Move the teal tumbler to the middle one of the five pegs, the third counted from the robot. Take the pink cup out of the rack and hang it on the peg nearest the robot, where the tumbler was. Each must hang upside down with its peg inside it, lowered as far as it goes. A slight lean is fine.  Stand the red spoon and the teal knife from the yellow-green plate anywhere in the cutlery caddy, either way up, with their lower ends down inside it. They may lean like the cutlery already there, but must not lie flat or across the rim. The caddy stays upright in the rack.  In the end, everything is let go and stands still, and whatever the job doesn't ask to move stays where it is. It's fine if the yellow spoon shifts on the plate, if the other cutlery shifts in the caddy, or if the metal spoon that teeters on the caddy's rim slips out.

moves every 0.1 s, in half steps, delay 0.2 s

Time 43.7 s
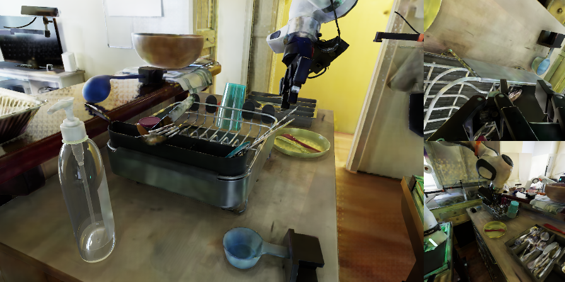C526 R549552404480577440506440420035e631443364

R525532585504534446500
R525532585505534445500
R525534585507534446500
R524534586509536447500
R521536587509536447500
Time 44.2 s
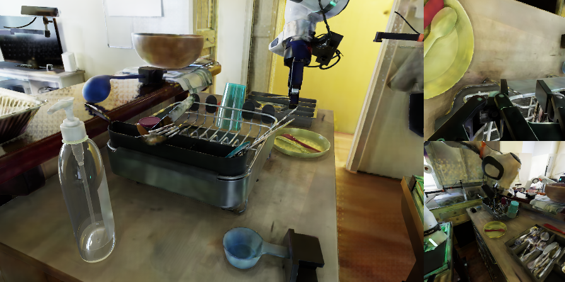C526 R557557416492583445473445421035e625445367

R520536588511536447500
R519536590511536447500
R516538591513536448500
R514540589515536449500
R512544585516536450500
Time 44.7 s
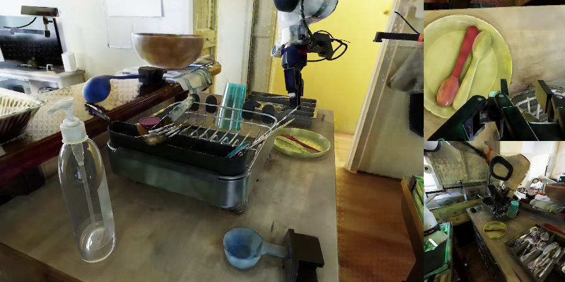C526 R563562429505587450444461427035e616450371

R511546577515534452500
R505538561514526461500
R504540542512522467500
R503538527510518473500
R503536517509514477500
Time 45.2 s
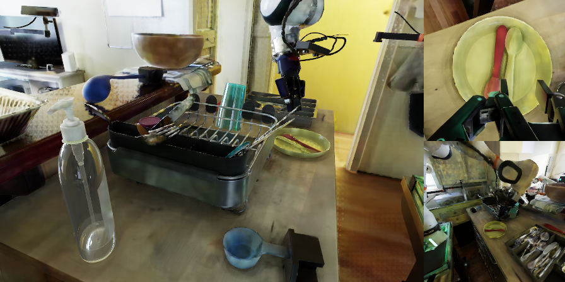C526 R567569441517588456424483437035e607456376

R502532514510512480500
R498528513510510483500
R495528514509510484500
R494530515511510485500
R495530516511510485500
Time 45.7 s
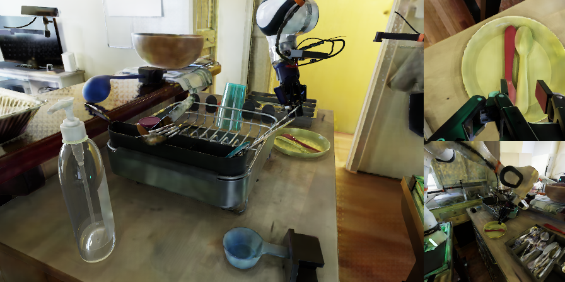C526 R570573442522587456419491442035e604459377

R495530516512508487500
R493524517511506488500
R489518515509504491500
R489514515507504493500
R489512515507502493500
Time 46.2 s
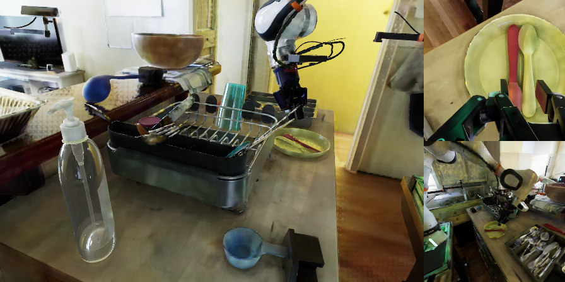C526 R570576442525586456417496445035e602460377

R489512515509502494500
R489512512507502493500
R491510509505502496500
R495506506
R499502504
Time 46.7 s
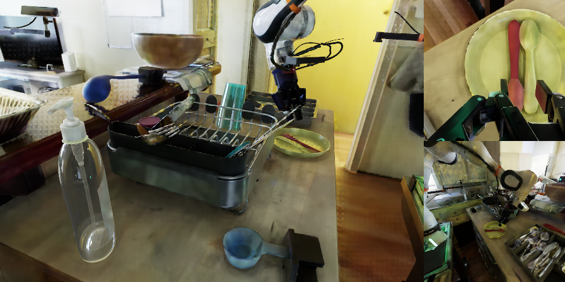C526 R570577443526587458416498446035e601461377

hold
hold
hold
R500498497
R498498496
